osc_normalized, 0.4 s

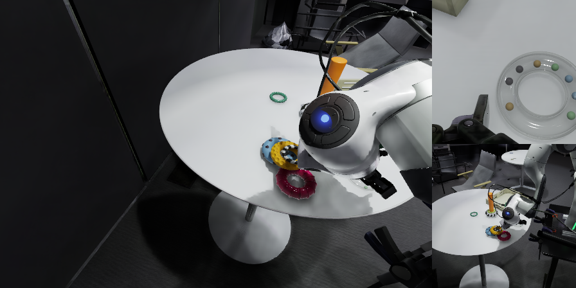R 403 76 37, 0 -71 -70, -100 0 1, 88. Camera 282 521 439, 62 -30 -72, -42 -91 1

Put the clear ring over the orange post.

[-0.001, -0.082, -0.074, 0.000, 0.000, 0.000, -1.00]
